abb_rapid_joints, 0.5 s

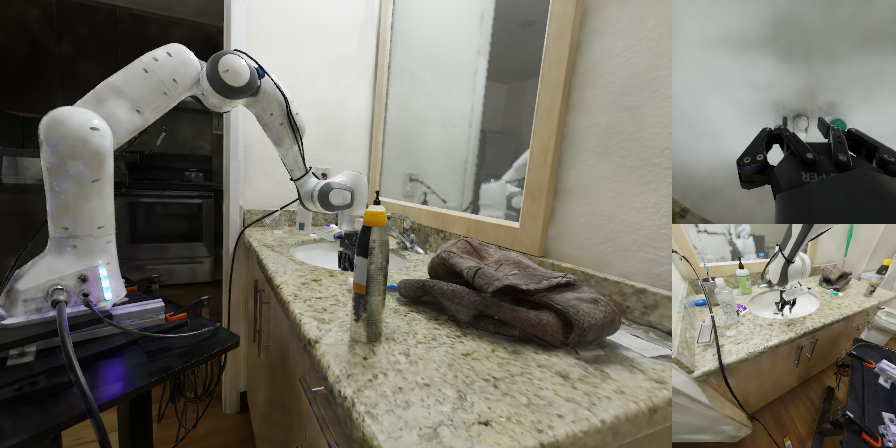R joints -17 47 -8 -98 3 143 4, 592 -282 -100, -6 -5 -100, 51 86 -7, 59. Camera -241 -822 242, 80 58 -15, 59 -80 5
MoveAbsJ [-16.9,46.9,-8.1,-98.0,3.0,142.9,4.0], vmax, fine, tool0;
g_MoveTo 58.6;

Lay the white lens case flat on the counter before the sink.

MoveAbsJ [-17.6,51.0,-7.6,-94.3,3.4,144.7,3.4], vmax, fine, tool0;
g_MoveTo 58.3;
